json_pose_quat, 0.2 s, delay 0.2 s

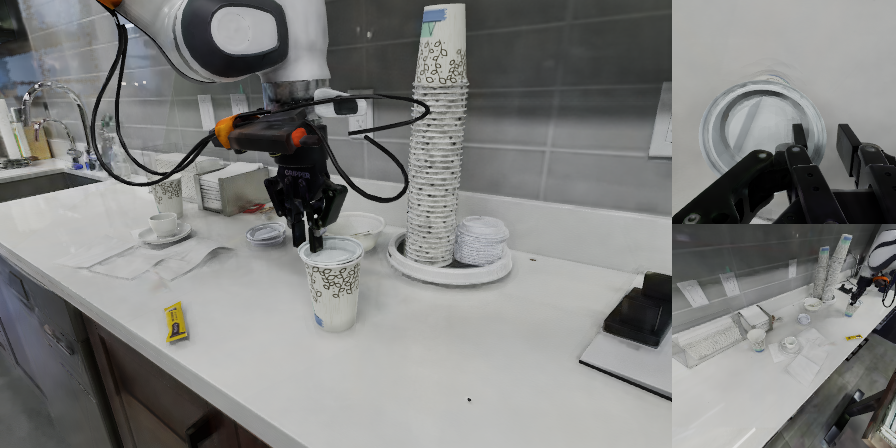R 525 -218 125, 0 0 -100, 1 100 0, 29. Camera 134 -579 341, 74 58 -34, 60 -80 -5
{"arm": {"position": [0.525, -0.218, 0.125], "rotation": [0.001, -0.007, -1.000, -0.001], "gripper": 0.029}}

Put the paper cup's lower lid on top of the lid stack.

{"arm": {"gripper": 0.000}}
